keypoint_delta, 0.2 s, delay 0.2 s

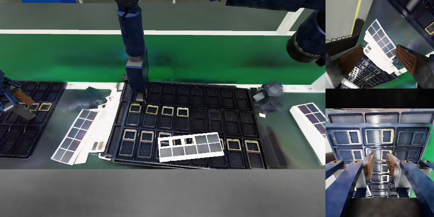R -71 433 323, -2 100 1, 10 -1 99, 24. L -391 379 248, 24 96 -11, -54 23 81, 64. Base. Head 0 57. Camera 576, -1 84 55, 100 1 0

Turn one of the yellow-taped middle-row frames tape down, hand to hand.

R487513502500500496500500505 L506518510511504476541478500 B500500500 E500500
